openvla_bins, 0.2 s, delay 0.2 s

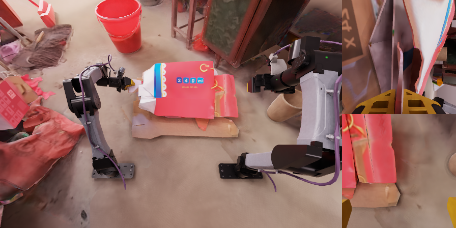R 383 -105 606, 1 8 100, 100 3 -1, 93. L -227 -176 870, 90 2 44, 41 -41 -81, 2. Camera 770, -1 -51 -86

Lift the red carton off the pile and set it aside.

128 128 128 128 128 128 255 129 116 107 124 138 122 0
